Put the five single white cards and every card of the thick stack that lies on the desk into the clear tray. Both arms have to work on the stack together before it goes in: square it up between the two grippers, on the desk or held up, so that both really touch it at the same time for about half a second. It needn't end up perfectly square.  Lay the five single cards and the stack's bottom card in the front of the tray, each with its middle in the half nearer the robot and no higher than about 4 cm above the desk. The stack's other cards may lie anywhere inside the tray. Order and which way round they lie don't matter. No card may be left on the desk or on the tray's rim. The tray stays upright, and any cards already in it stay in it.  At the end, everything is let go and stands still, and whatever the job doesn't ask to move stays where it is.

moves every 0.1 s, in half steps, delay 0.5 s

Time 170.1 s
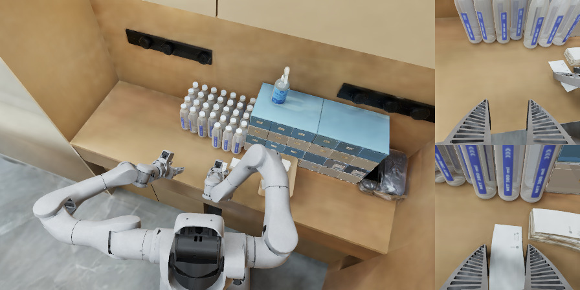C557 R513835427514575565598500478063e557712371 L456811419528579554589500454066e369711328

R502496498
R502496498
R502496500
R502496502
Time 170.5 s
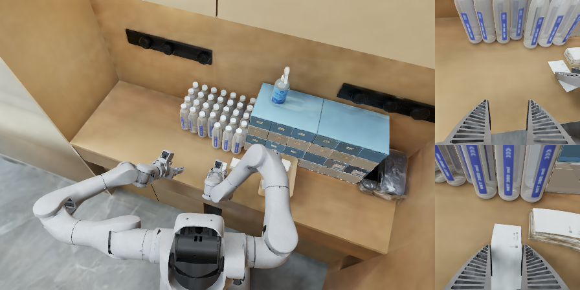C557 R513835426514575565598500478055e557712371 L456811419528579554589500454066e369711328

R502496502
R502496502
hold
hold
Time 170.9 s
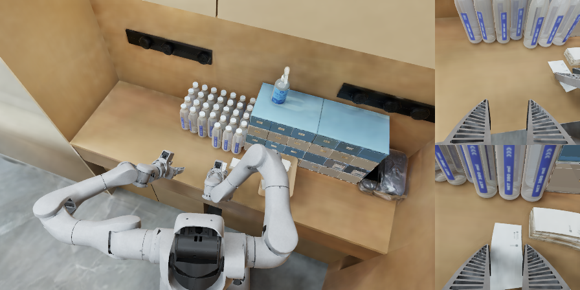C557 R513835426514575565598500479058e557711371 L456811419528579554589500454066e369711328

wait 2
R500496502
R500494500
R498494500
R498494500
R496496500500500500510
R496496498500500500510e490490501
R496498498500500500506e490490501
R496498502
hold
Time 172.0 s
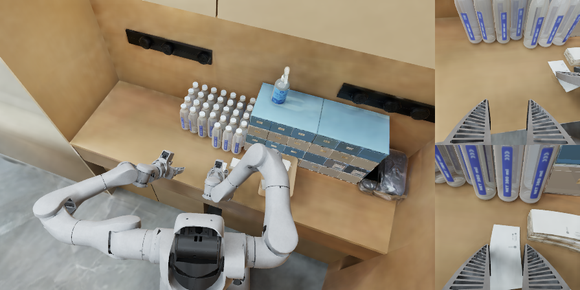C557 R514833426514575565598500478058e557710371 L456811419528579554589500454066e369711328

hold
hold
hold
hold
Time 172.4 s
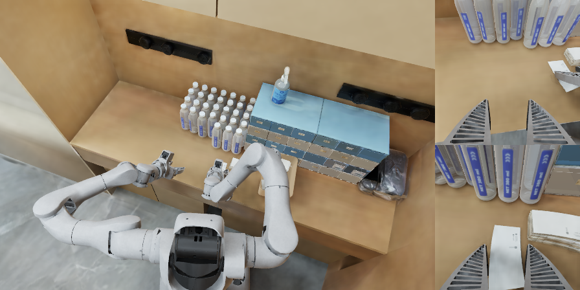C557 R513833426515575565598500478067e556709371 L456811419528579554589500454066e369711328

hold
hold
R498504502
R496508504
R496512502500502500500
R498514498
R498510496
R498504496
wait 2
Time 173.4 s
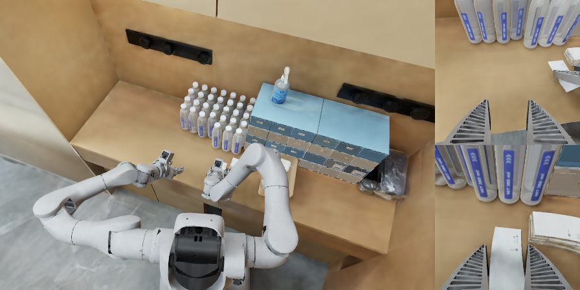C557 R513833427515574565598500478067e555710371 L456811419528579554589500454066e369711328

hold
hold
hold
hold
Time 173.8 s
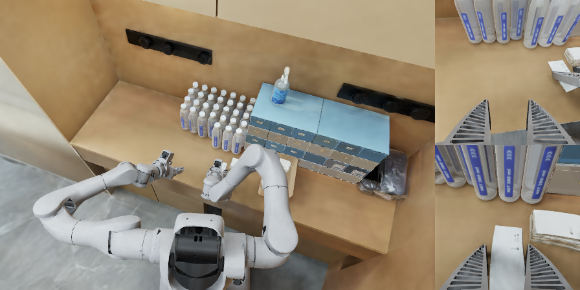C557 R513835427515574565597500478067e555711371 L456811419528579554589500454066e369711328

R498500500
R500502500
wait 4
R500500500500500500482
R500500500500500500482
R500500500500500500491
hold
hold
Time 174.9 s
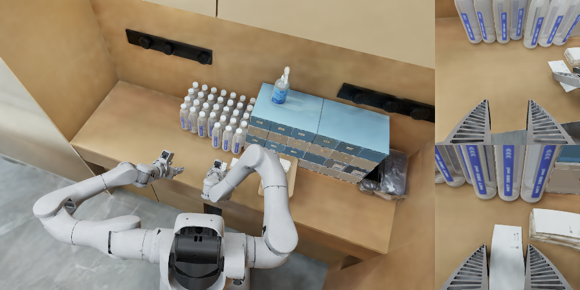C557 R513835427515574565597500477067e555711371 L456811419528579554589500454066e369711328

hold
R500490500500494500500
R500478500500490500507
R512460499500480500500
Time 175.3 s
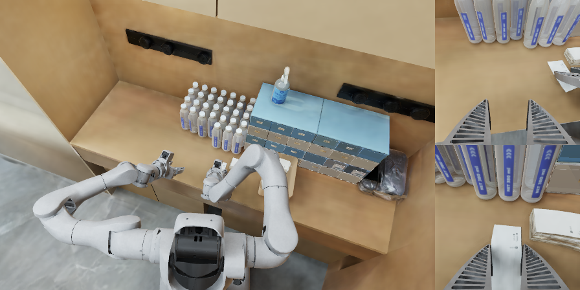C557 R512835427515574565597500477052e555711371 L456811419528579554589500454066e369711328

R522448499500472500500
R544448493500470500500
R552450491502468500500
R557454487502468500500
R553452487500466502500
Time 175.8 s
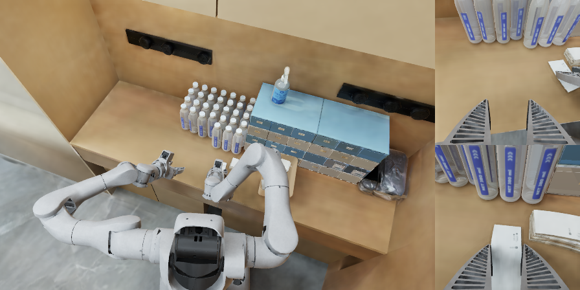C557 R513832426512575565598500482052e557707371 L456811419528579554589500454066e369711328

R553452487500466502500e577422451
R553452487502468500500e624450423
R555454485502470500500
R567458486500472500500
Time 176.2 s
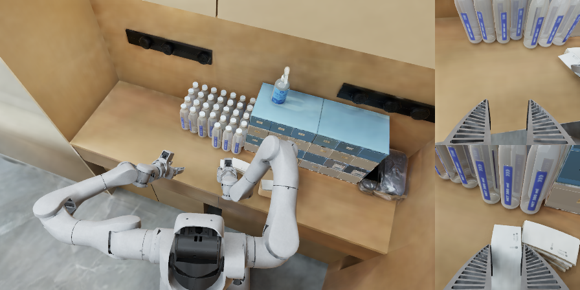C557 R522825424498575566600500503052e569692368 L456811419528579554589500454066e369711328

R578456492500472500500e682572279
R580454489500472502500e638608262
R580454489502470502500e589640266
R582454491502468502500e538666291
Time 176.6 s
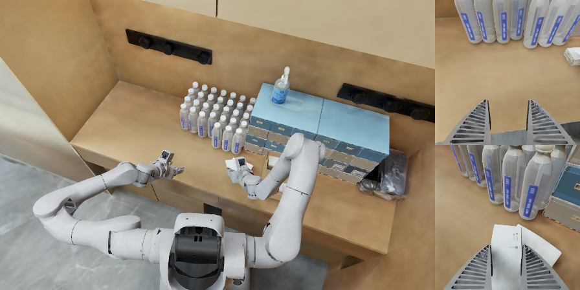C557 R531817420481575564596500529052e588681355 L456811419528579554589500454066e369711328

R584462493494468498500e509618371
R558476501494482500500e495562442
R527482514
R502494506
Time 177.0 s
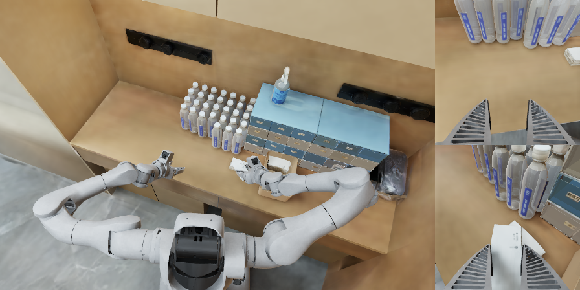C557 R541811416468575557587500549052e616691323 L456811419528579554589500454066e369711328

hold
hold
hold
hold
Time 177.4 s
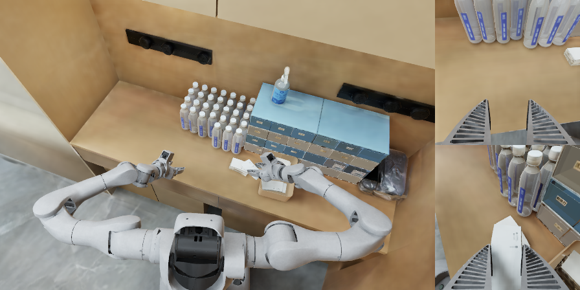C557 R553805414459577549578502563052e620709301 L456811419528579554589500454066e369711328

R506500498500494500509
R512502495500488500500
R524500495502478500500
R530500492504470502500
R538500492504468502500
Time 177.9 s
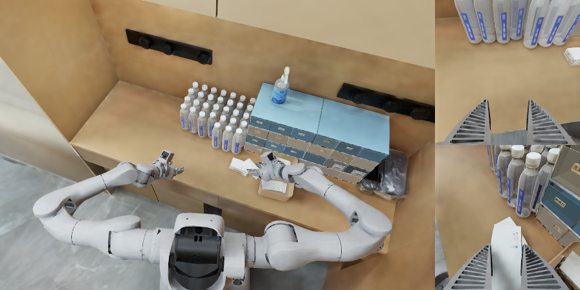C557 R553805415459577549578501563052e620709300 L456811419528579554589500454067e369711328

R537504488502464502500
R539502490502462500500
R541512482500462498500
R541514480500462500500e497496550
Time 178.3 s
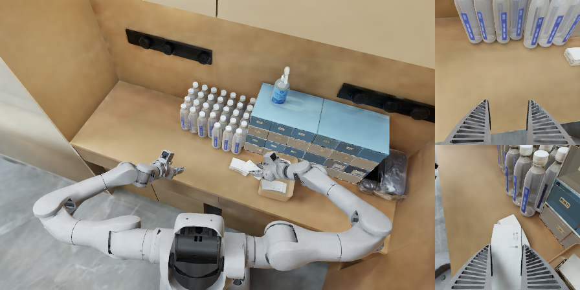C557 R556805413453577544569501572052e620709301 L456811419528579554589500454067e369711328

R539512482500460500500e493506558
R551520473498474500500
R560520470498488498500
R565512476
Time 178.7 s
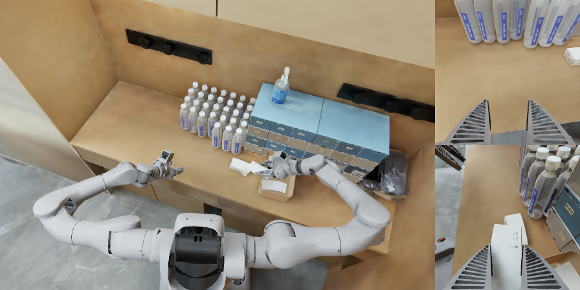C557 R563804411442575532549500587052e621706306 L456811419528579554589500454067e369711328

R565508482
R553530485
R539550490
R518566493
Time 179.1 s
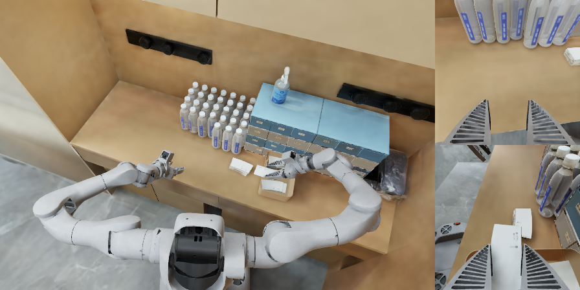C557 R572805407437575519529500596052e620706314 L456811419528579554589500454067e369711328

R504570496
R496550494
R496540496
R496532504
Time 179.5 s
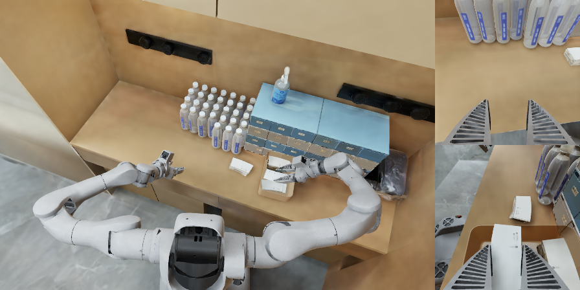C557 R584809404437575519528499596052e620709314 L456811419528579554589500454067e369711328

R496534502
R494528502
R494522504
R494516504
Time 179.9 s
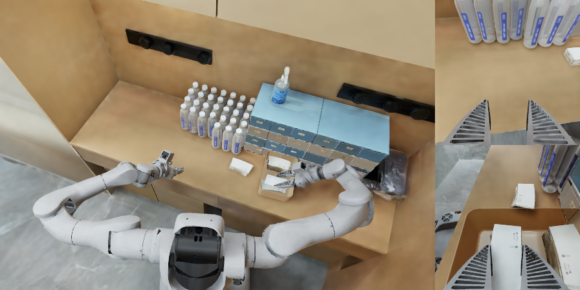C557 R586820403437576518528500596052e619713318 L456811419528579554589500454067e369711328

R496512504
R494510506
R494510506
R494510506
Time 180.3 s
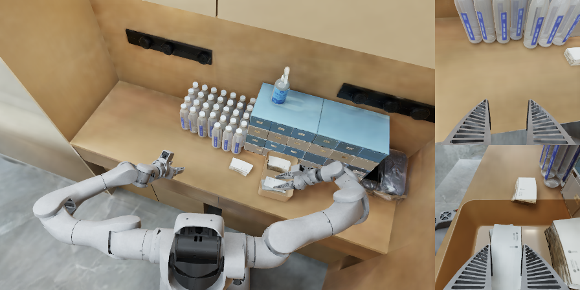C557 R586826403437576518528500596052e618717320 L456811419528579554589500454067e369711328

R496508506
R494504506
R494500506
R494496508
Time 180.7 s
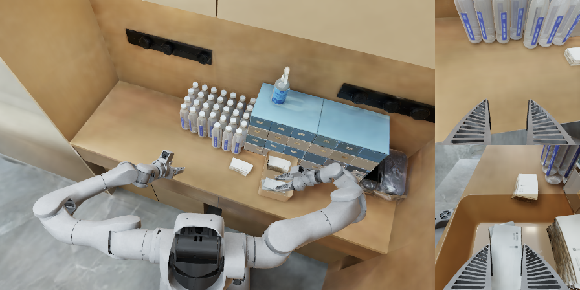C557 R586829402437576518528500596052e617718322 L456811419528579554589500454067e369711328

R494496508
R494496508
R494496508
R498498504
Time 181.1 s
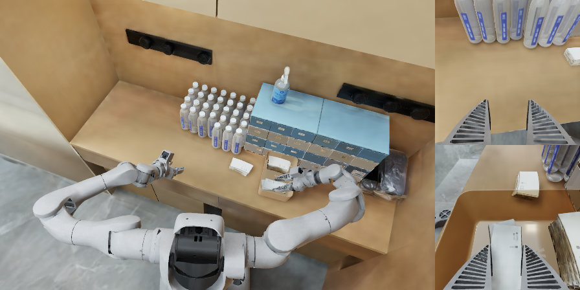C557 R586831402437576518528500596052e617720322 L456811419528579554589500454067e369711328

hold
hold
hold
R500500502500500500516 L508502504500500498460
R500500500500500500516 L518506507498502496460
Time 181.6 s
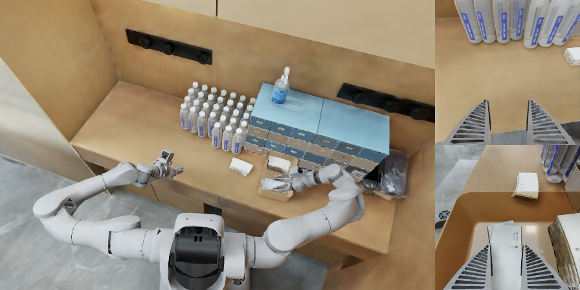C557 R586831403437575518528500596052e617720322 L456811419528579554589500454067e369711328

R498488500500500500510 L535510512498502494460
R498476498 L547512515496504494477
R504458498 L559512521496504494486
R504444498 L566512524494504492500e528564540
R504430500 L571514522493506490500e532564540
